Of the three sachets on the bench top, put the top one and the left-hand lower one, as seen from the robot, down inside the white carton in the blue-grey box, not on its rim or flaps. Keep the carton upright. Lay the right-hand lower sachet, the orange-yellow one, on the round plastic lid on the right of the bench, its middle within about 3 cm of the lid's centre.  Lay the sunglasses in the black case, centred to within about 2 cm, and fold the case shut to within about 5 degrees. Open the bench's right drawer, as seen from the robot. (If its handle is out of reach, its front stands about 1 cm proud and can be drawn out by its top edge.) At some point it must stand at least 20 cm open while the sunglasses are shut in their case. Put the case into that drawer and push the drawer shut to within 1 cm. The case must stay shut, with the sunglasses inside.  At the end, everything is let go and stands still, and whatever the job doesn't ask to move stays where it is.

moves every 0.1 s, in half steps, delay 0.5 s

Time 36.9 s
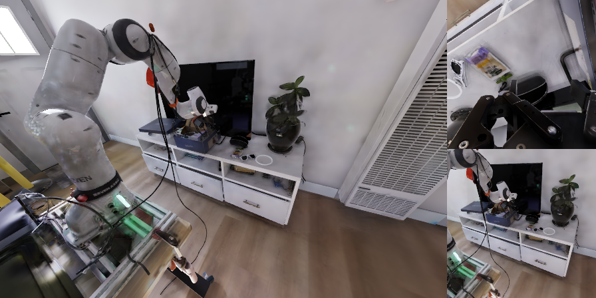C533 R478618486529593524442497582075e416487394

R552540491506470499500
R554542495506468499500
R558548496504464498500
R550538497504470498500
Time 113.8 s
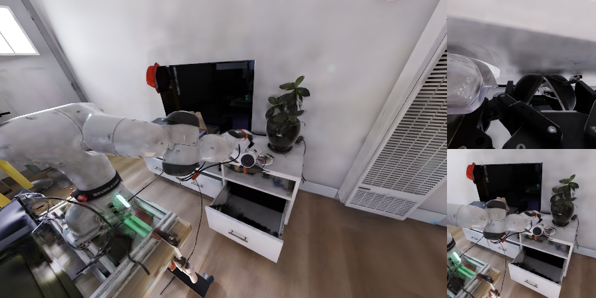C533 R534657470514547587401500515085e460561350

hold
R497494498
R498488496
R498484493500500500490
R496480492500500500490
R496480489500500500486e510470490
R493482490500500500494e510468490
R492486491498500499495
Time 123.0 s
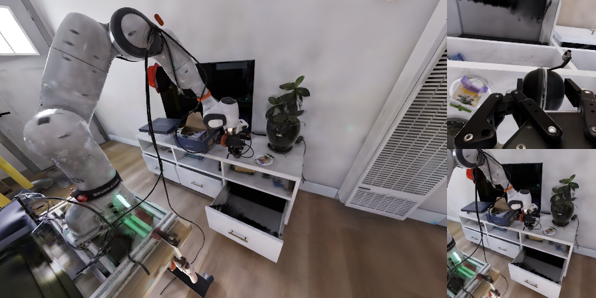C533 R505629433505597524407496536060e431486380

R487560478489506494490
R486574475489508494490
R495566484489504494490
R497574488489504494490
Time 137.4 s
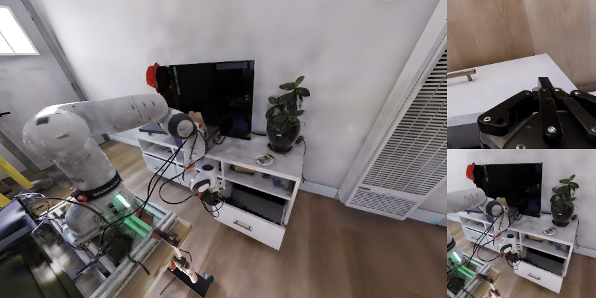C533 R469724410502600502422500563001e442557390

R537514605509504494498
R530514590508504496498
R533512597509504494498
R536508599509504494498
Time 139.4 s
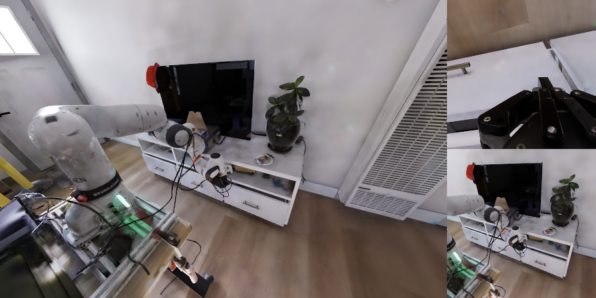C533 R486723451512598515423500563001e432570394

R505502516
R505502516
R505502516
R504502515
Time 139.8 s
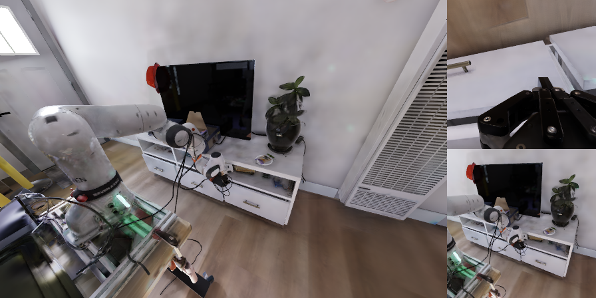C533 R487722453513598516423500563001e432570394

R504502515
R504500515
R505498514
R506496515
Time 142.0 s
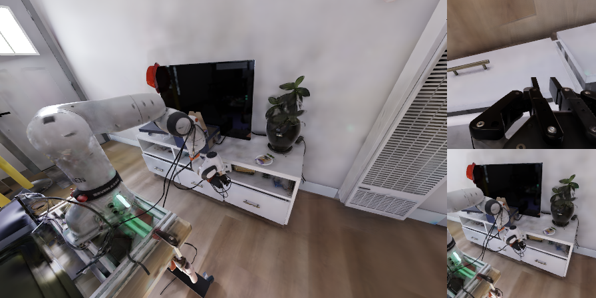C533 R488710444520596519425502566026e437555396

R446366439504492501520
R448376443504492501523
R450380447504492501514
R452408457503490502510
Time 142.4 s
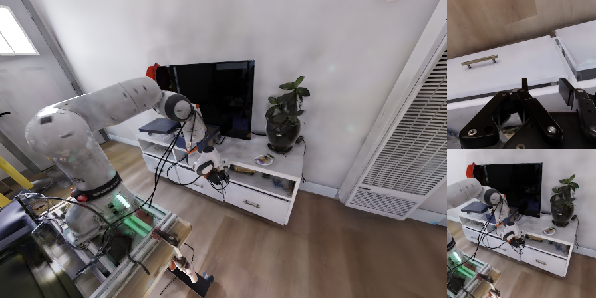C533 R487694438522595522426502567052e441538395

R455434466502490504505
R458458476502490504500
R462470481502492504500
R465478484500492503500
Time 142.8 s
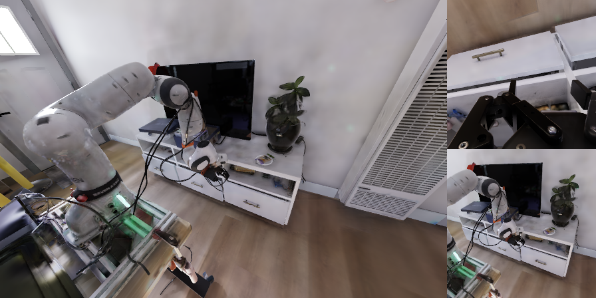C533 R485679433525594524426502567079e443524392

R468478486500492503500
R471480486500494503500
R476486485
R482494484
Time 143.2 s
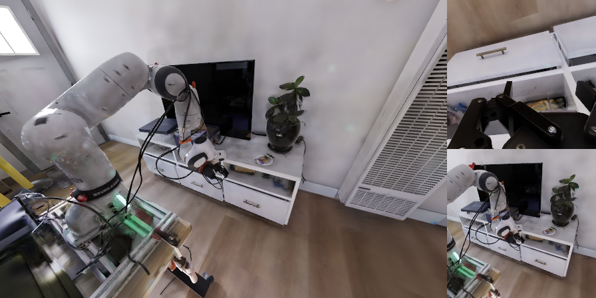C533 R484672430524594525426501567087e443517389

R488500489
R494504495
R499506502
R502506504
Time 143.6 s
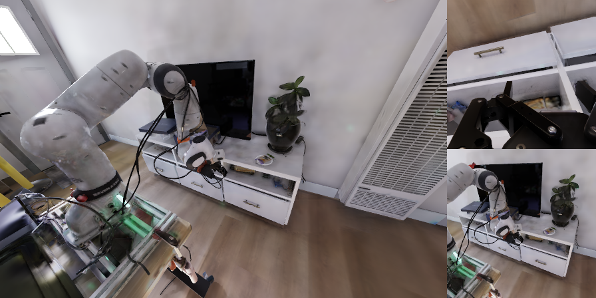C533 R481670430523594526424501565087e443515388

R505506504
R505506504
R505506504
R505506504
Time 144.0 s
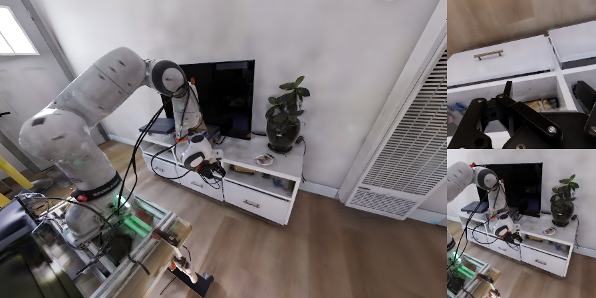C533 R479669428522594526424500564087e444513387

R505506504
R505506504
R503506502
R502506501
R500506500
R500506500
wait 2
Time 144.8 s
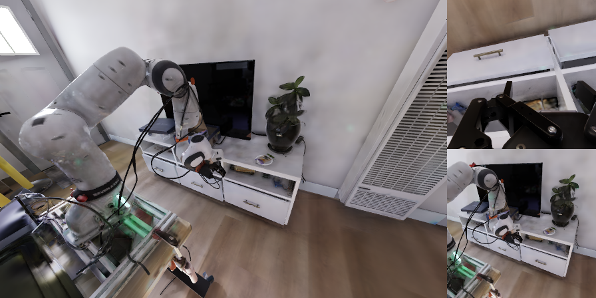C533 R479669428522594526423500564087e444513387

hold
hold
hold
hold
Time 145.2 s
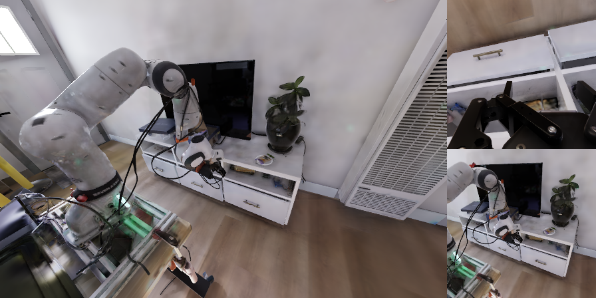C533 R479669428522594526423500564087e444513387

hold
hold
hold
hold
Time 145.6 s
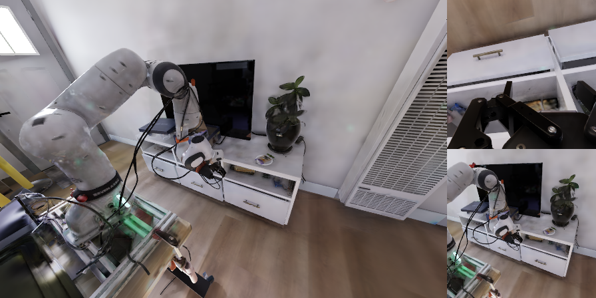C533 R479670428522594526423500564087e444514387

hold
hold
hold
hold
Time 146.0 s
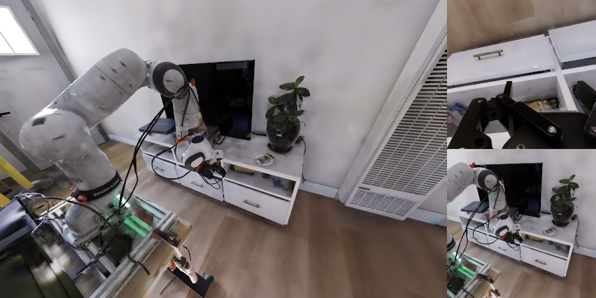C533 R479670428522594526423500564087e444514387

hold
hold
hold
hold
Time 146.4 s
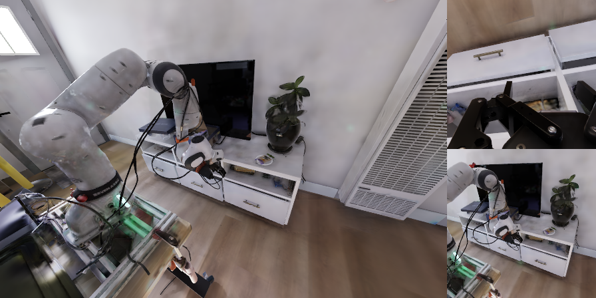C533 R479670428522594526424500565087e444514387

done
